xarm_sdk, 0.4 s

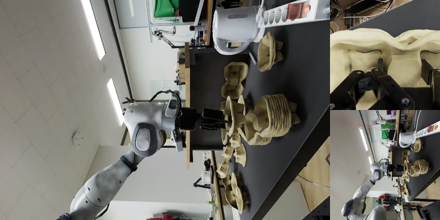R 397 -128 155, -11 4 -99, 42 91 -1, 58. Camera -30 -588 298, 73 68 11, 7 9 -99
arm.set_servo_cartesian([397.5, -128.4, 155.5, -179.5, -6.8, 155.2])
arm.set_gripper_position(557)

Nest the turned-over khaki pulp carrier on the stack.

arm.set_servo_cartesian([396.6, -131.6, 118.4, -181.9, -7.7, 154.6])
arm.set_gripper_position(173)
